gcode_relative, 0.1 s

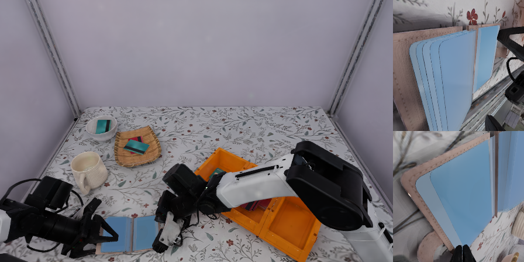R 214 128 15, 10 68 -72, 11 71 69, 0. L 129 247 37, 8 -71 -70, 13 -69 71, 56. Camera -165 -3 668, 76 3 -65, 3 -100 -2

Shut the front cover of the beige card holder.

T1 G91 G1 X0.0 Y0.0 Z0.0 A0.0 B0.0 C0.0 S0.4
T2 G91 G1 X1.3 Y-5.2 Z4.7 A0.0 B0.1 C0.1 S56.9
